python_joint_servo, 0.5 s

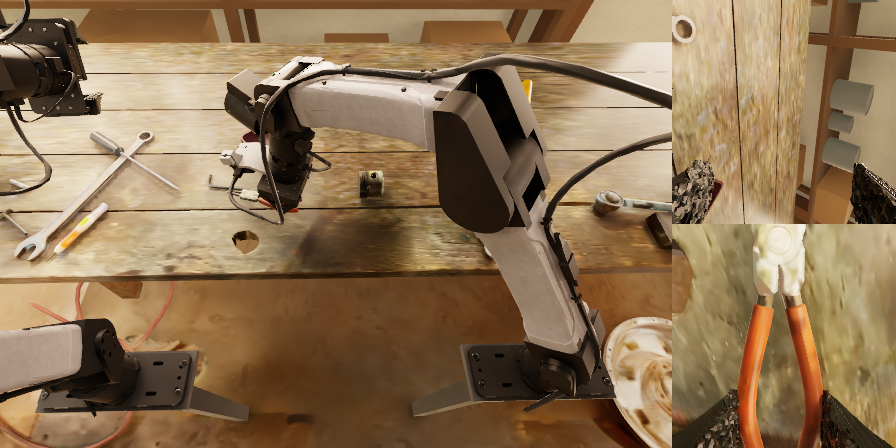R joints 52 133 114 -62 -3 -22, 294 80 50, 5 15 -99, 96 -28 1, 40. L joints 8 71 59 -21 3 -87, 390 355 251, 84 6 -54, 54 1 84, 69. Camera -81 1 561, 53 -2 -85, -2 -100 1
right.servo_j([0.902, 2.327, 1.984, -1.074, -0.054, -0.391])
right.gripper.move(0.040)
left.servo_j([0.140, 1.242, 1.038, -0.364, 0.045, -1.515])
left.gripper.move(0.069)

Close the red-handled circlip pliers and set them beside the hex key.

right.servo_j([0.909, 2.365, 1.913, -0.963, -0.067, -0.394])
right.gripper.move(0.000)
left.gripper.move(0.070)
